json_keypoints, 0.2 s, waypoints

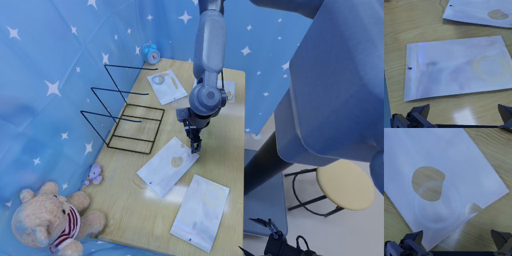R 350 -1 61, 14 7 -99, 39 -92 0, 88. L 117 300 103, 65 -26 -71, -37 -93 0, 89. Camera 289 319 764, 8 -49 -87, -99 -16 0
{"right": {"points": [332.5, -8.6, 179.1, 328.6, 49.0, 60.9, 370.8, -50.6, 60.4]}, "left": {"points": [38.6, 331.9, 187.9, 96.5, 249.4, 102.8, 137.1, 351.0, 102.3]}}

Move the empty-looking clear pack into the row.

{"right": {"points": [345.9, 21.5, 178.1, 337.0, 78.8, 59.8, 391.4, -15.5, 60.1]}}
